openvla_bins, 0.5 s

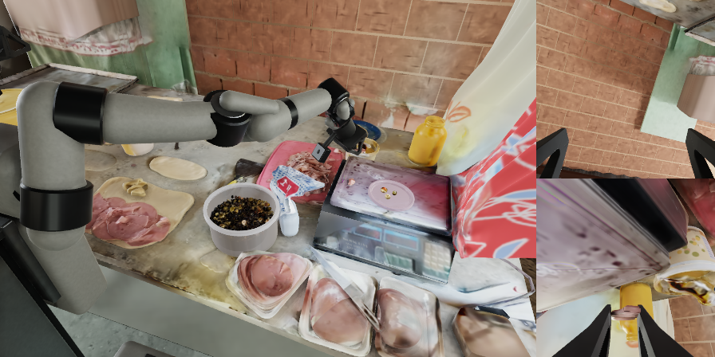R 253 -83 949, 50 50 71, -45 -56 70, 19. L -612 -303 785, 26 -27 93, -94 13 31, 89. Camera 681, 0 -79 -61

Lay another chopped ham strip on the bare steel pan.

133 145 135 128 129 128 109 128 128 128 128 128 128 252
